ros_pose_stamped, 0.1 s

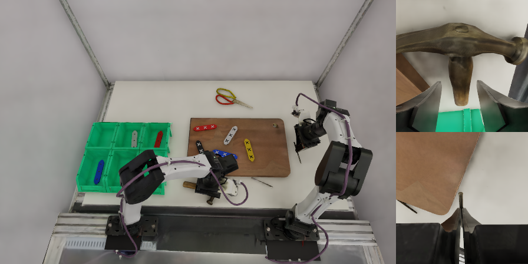R 309 -364 89, 19 27 -94, 31 -93 -21, 4. L 160 37 26, 0 0 -100, -98 19 0, 50. Camera -153 13 975, 52 4 -85, 3 -100 -3
right_pose: {position: {x: 0.3092, y: -0.3639, z: 0.0891}, orientation: {x: -0.975, y: -0.143, z: -0.115, w: 0.124}}
right_gripper: {position: 0.0044}
left_pose: {position: {x: 0.1598, y: 0.0370, z: 0.0257}, orientation: {x: -0.635, y: 0.772, z: 0.000, w: 0.003}}
left_gripper: {position: 0.0498}

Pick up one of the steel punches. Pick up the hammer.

right_pose: {position: {x: 0.3091, y: -0.3639, z: 0.0893}, orientation: {x: -0.975, y: -0.143, z: -0.115, w: 0.123}}
right_gripper: {position: 0.0000}
left_pose: {position: {x: 0.1588, y: 0.0411, z: 0.0147}, orientation: {x: -0.639, y: 0.769, z: -0.002, w: 0.002}}
left_gripper: {position: 0.0504}
